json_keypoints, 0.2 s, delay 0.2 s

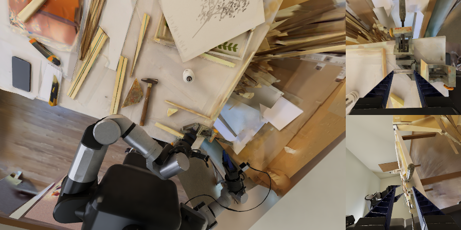R 176 -411 65, 79 60 -16, -18 -2 -98, 47. L 228 -166 75, 12 -41 -91, -99 2 -13, 59. Camera 571 96 769, -38 -17 -91, 39 -92 1
{"right": {"points": [81.3, -482.4, 83.9, 181.8, -410.1, 98.2, 169.4, -411.2, 32.1]}, "left": {"points": [213.8, -117.0, 183.9, 188.5, -165.4, 70.0, 266.8, -166.7, 80.6]}}

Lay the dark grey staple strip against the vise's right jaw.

{"right": {"points": [83.4, -481.0, 51.1, 187.7, -415.6, 70.7, 178.4, -415.6, 3.8]}, "left": {"points": [216.1, -152.4, 169.7, 197.3, -201.0, 56.3, 265.0, -201.7, 66.0]}}
